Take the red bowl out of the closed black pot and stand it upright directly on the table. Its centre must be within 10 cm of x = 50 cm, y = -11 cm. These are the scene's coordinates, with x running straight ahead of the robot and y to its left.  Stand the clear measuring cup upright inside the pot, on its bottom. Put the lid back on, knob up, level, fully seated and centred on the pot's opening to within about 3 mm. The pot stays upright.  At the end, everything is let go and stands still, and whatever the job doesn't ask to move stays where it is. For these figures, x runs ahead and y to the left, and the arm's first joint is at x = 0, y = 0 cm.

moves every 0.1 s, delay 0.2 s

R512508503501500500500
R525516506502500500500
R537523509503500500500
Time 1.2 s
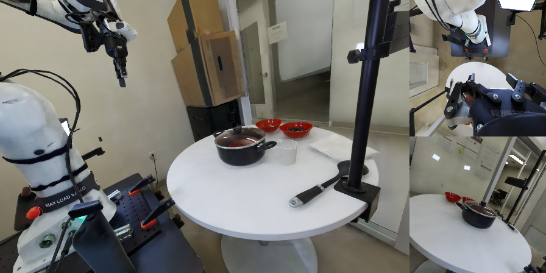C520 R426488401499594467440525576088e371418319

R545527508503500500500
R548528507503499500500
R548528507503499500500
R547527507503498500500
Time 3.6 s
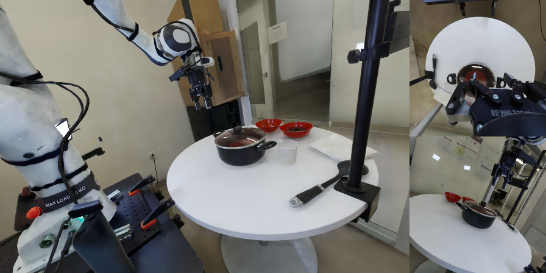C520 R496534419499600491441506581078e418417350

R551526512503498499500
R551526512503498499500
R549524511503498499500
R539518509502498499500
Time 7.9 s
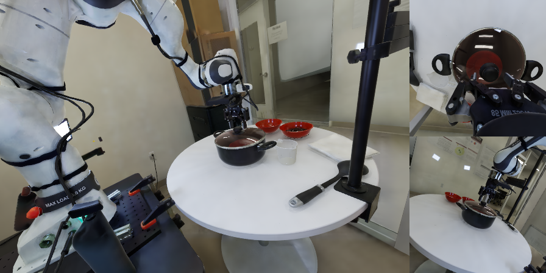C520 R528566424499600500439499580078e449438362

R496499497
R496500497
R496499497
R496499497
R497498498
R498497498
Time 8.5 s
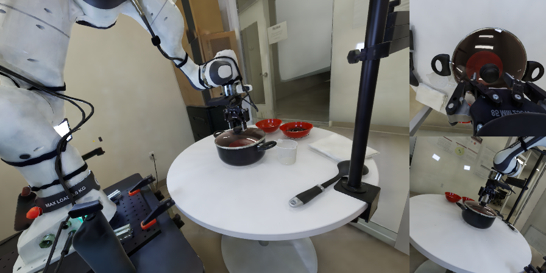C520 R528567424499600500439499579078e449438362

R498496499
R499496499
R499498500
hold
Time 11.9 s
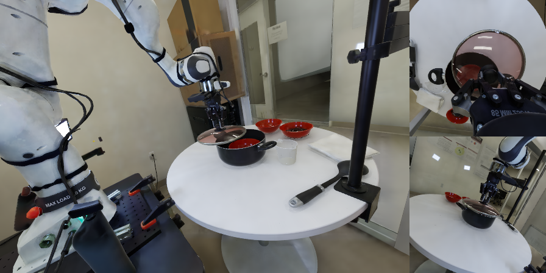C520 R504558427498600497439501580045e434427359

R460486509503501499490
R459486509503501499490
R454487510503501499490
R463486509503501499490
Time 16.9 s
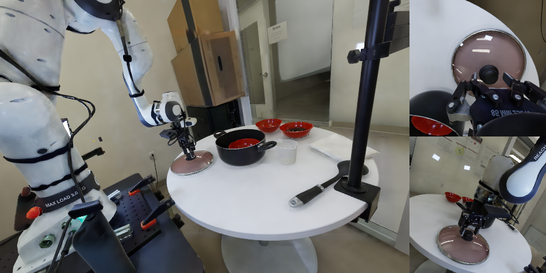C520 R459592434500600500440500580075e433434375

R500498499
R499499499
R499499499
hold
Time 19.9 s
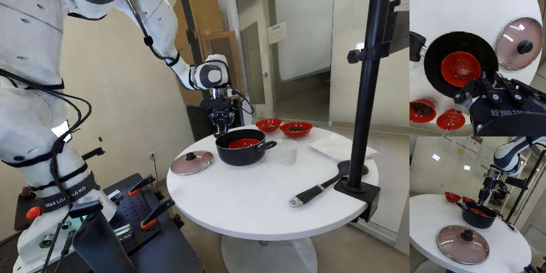C520 R511567431488599505411488543032e448436358

R514506503501497501500
R513506503501497501500
R510506503
R507506503
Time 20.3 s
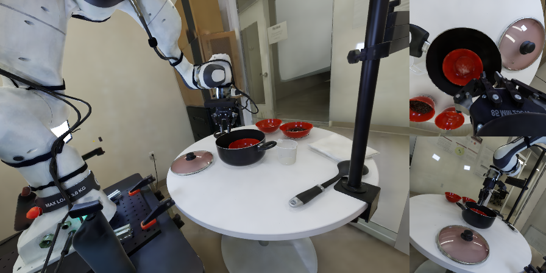C520 R514568431487599505409486540032e450438358

R505505503
R504505502
R504504502
R503503501
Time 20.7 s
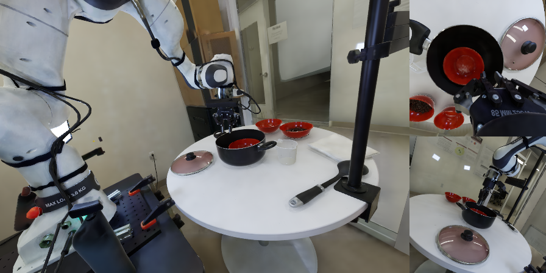C520 R515568432487599505409485539032e451439359

R502502500
hold
hold
hold
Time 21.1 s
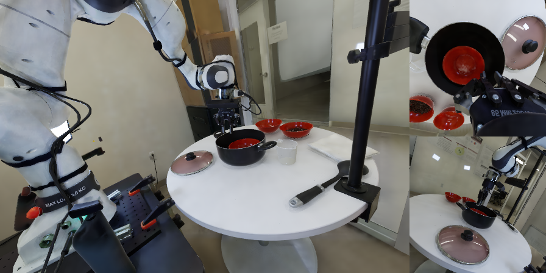C520 R515569432486599506409485539032e452440359

hold
hold
hold
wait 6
R500514499
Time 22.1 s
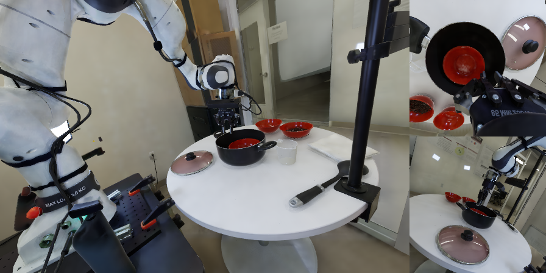C520 R516569432486599505409485538032e453441359

R500529499
R501542499
R502541501
R504540504
R505534506
R506529507
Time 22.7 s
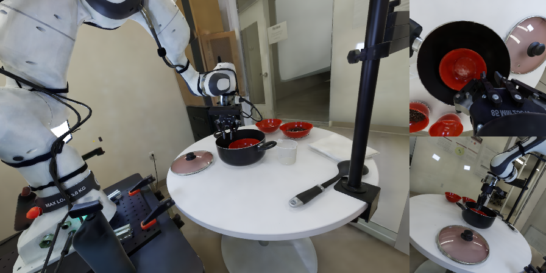C520 R514579430485599504409484538032e456444360

R507525507
R507522507
R507519506
R507517506
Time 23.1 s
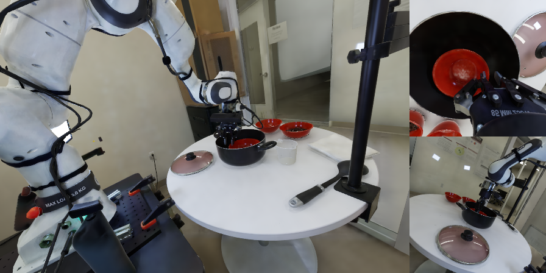C520 R514586430485599504409484538032e458448361

R506516506
R506515506
R506516506
R506513506
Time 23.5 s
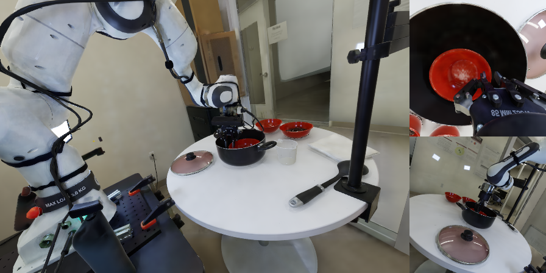C520 R515589430485599504409484538032e460450362

R505510506
R505508506
R505506505
R505506505
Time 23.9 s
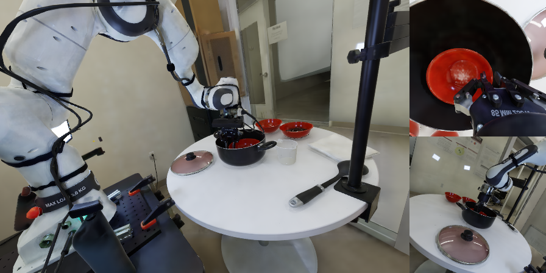C520 R515591430485599504409484538032e460452363

R505506505
R504505504
R502504503
R501502502
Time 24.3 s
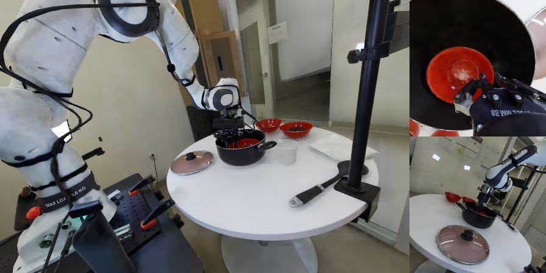C520 R516592431486599505408485538032e460452363

hold
hold
hold
hold
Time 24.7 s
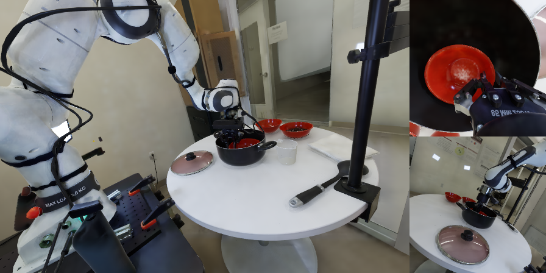C520 R516593432487599505409486538032e461453364

hold
hold
R500499499500500500468
R500499499500500500468
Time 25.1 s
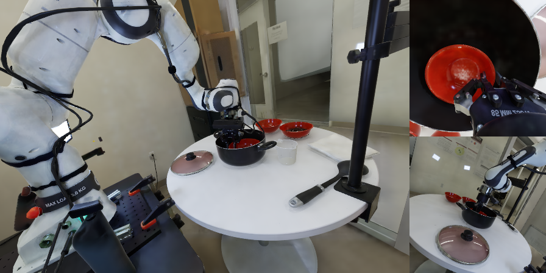C520 R516593432487599505409486539032e461453364

R500499499500500500471
R500499499500500500481
R499500499500500500486
R498500499500500501486
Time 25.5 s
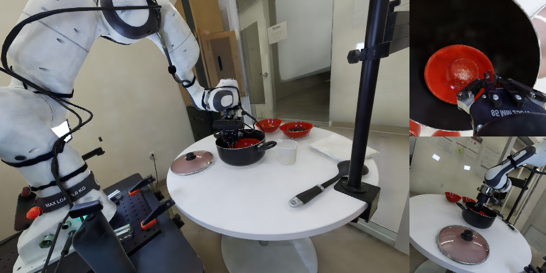C520 R517593432487599505409486539014e461453364

R498500499500500501486
R498500499
R498500499
R498500499
R498500499
R498489499
R498477499
R498455499
R496436499
R493422500500500501489
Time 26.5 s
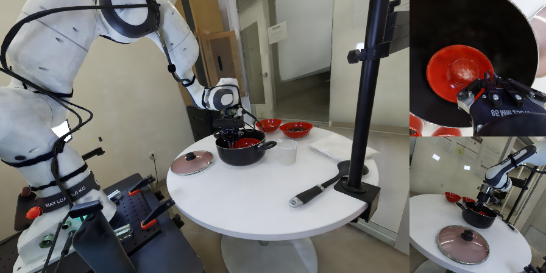C520 R518589432488599505409487539011e459450363

R490416499500500502493
R487414497
R487414495
R482433482500500498500
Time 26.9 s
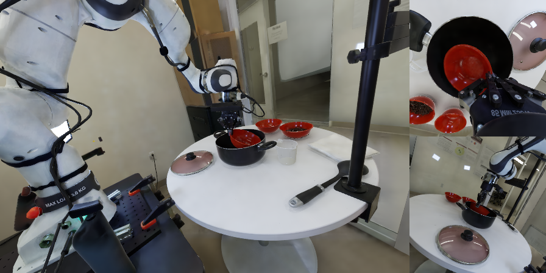C520 R519571432488599504409487539004e454442360

R477452470499500495497
R472469462498499493497
R469485457498499492497
R471493455498499490497
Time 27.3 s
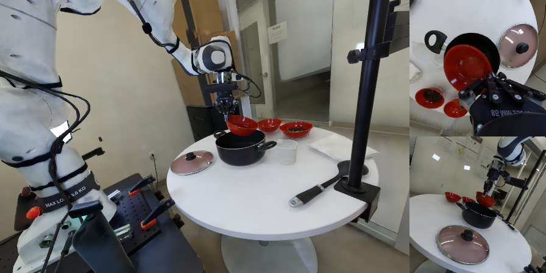C520 R516551427491600501409491540004e443430355

R472499452498499488497
R479498461498499490497
R480498460497500489497
R481497460497500488497
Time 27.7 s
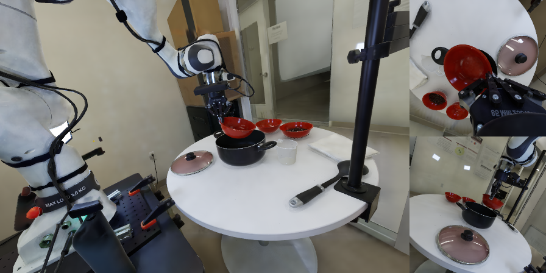C520 R508552415498600499408498539004e433423351

R480498456497500487497
R483496465498500489497
R482496464498500489497
R482496463497500488497
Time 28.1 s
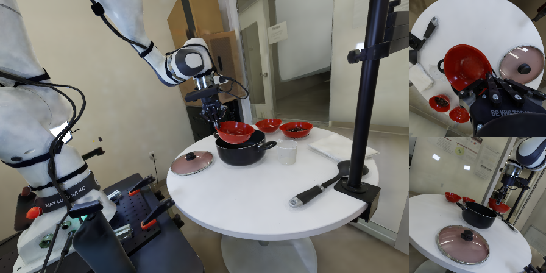C520 R504554405505600495408507539004e426419348

R481497458497500487497
R485496467498500489497
R484500467498500488497
R485504467498500487497
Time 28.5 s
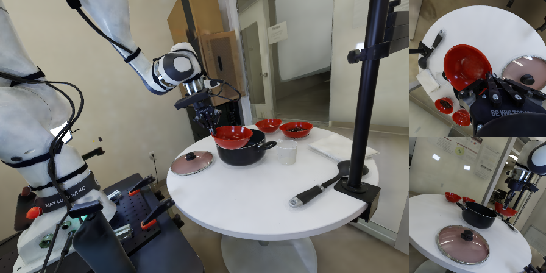C520 R498556393515598491409517538003e419416345

R483509463497500486497
R487507472499500489497
R489514479500500492497
R493521484501500494497
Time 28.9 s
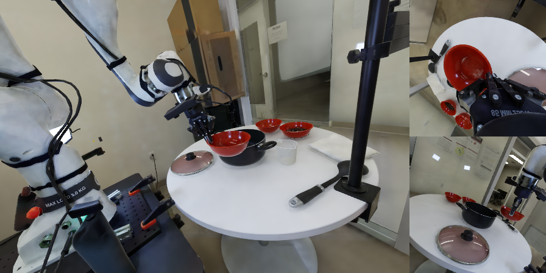C520 R494560384524596486411528537003e415415343

R495530486502500496497
R497527492503500498497
R500534498503501500497
R503538504503500500497
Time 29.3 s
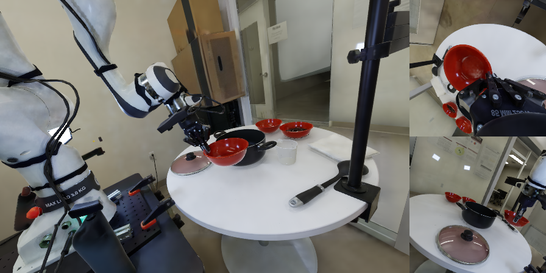C520 R490567376531594485413534536003e419416342

R507542507503500500497
R509537509503500500497
R509536510503500501497
R510531511
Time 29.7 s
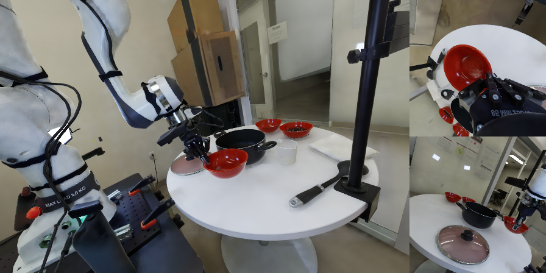C520 R488578374531594485413534536003e430420343

R510527511
R509523511
R509519510
R509516508
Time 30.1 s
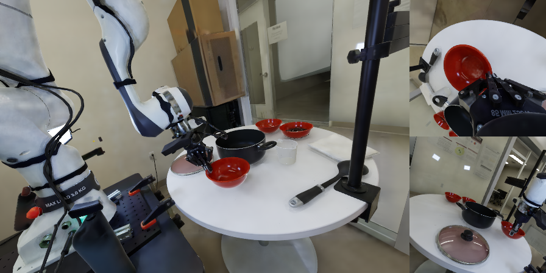C520 R488585374529595486413532536003e438425345

R509513507
R509512506
R509511506
R509511506
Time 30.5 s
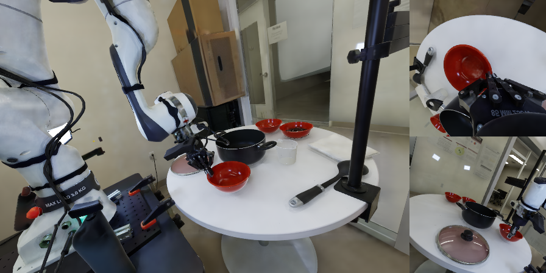C520 R488590375528595487412531537003e444428346

R509508506
R509505505
R509502505
R508500505
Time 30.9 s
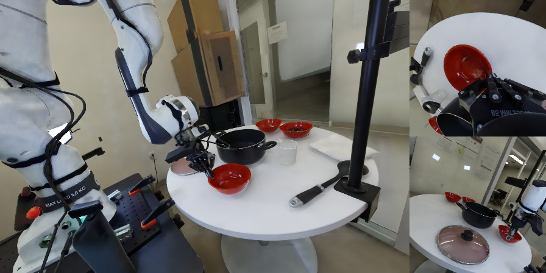C520 R488593375528595487412531537003e446430346

R508500505
R508500505
R507500504
R504500503
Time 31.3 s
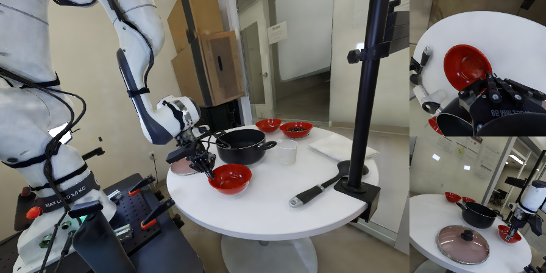C520 R489593376529595487413532537003e447431346

R502500501
hold
hold
hold
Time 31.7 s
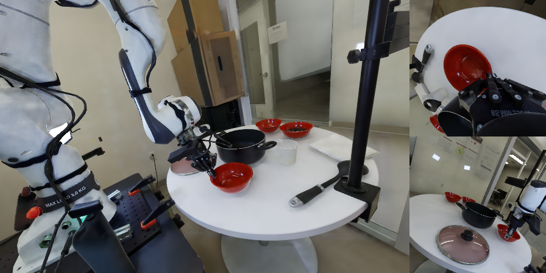C520 R491593377530594487413533537003e447431347

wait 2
R499500500500500500528
R499500500500500500528
R499500500500500500527
R499500500500500500517
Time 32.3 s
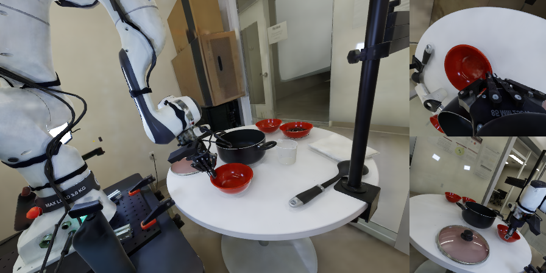C520 R491593377530594487413533537015e447431347

R499500500500500500508
hold
hold
hold
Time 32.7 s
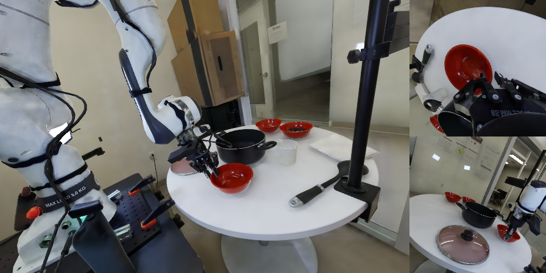C520 R491593377530594487413533537032e446430347

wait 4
R498477503
R497454506
R516439508
R534430509
R550432507
R558440505
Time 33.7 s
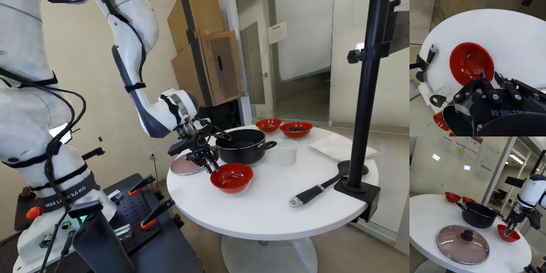C520 R493585379530594486414533538032e441427346

R557456503502497503500
R555471503502496506500
R552481504503495509500
R540490504503495509500
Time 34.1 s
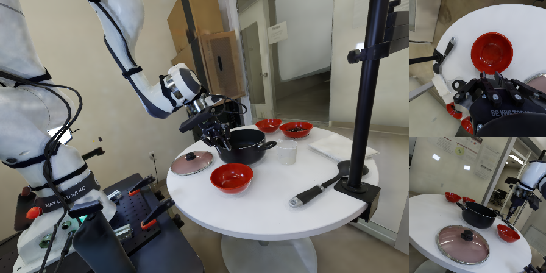C520 R511567381530595487413532538032e433422343

R541497506504494510500
R544501508504494511500
R550503509505494512500
R544503509505495510500
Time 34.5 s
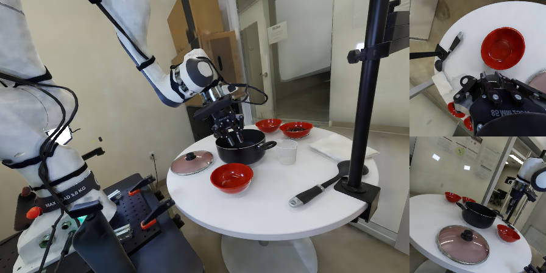C520 R521564382523597489410526536032e436423342

R547504511506495511500
R548505511506494511500
R553504512507494512500
R546503511506495510500
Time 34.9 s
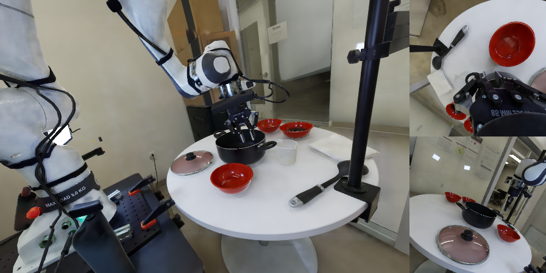C520 R532564383515599491407517533032e444428340

R548504511507495511500
R549504512507495512500
R554503513508494513500
R547503513508495511500
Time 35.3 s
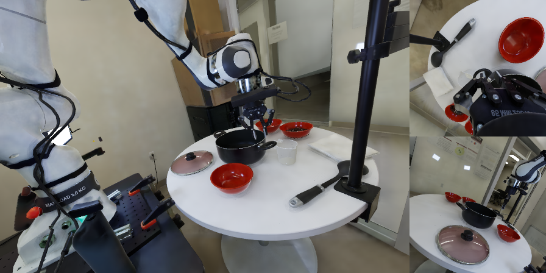C520 R545564384504600493405506529032e455437338

R549507513509495510500
R550511513509496510500
R552512514509495509500
R546511514508496508500
